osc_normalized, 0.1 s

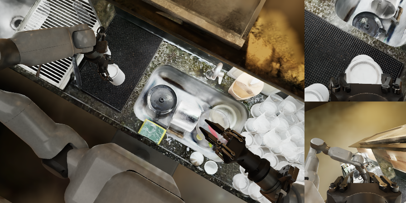R 279 -112 490, 20 98 -8, 88 -22 -42, 33. L 349 322 115, -1 -29 -96, -88 -45 15, 78. Camera 181 10 1103, 14 8 -99, 48 -88 0

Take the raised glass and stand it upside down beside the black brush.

[0.000, 0.000, 0.000, 0.000, 0.000, 0.000, 0.25, -0.038, 0.216, -0.012, 0.126, -0.002, -0.004, 0.15]
